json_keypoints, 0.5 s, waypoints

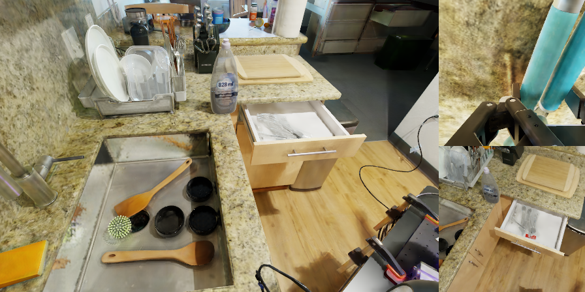R 144 627 34, 10 46 -88, -89 43 12, 54. Camera 263 614 504, 58 -44 -68, -59 -80 2
{"arm": {"points": [132.0, 572.1, 139.8, 177.0, 610.6, 29.1, 111.0, 642.8, 38.2]}}

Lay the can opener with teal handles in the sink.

{"arm": {"points": [133.3, 566.0, 157.6, 162.2, 614.4, 50.3, 131.4, 629.3, 54.2]}}
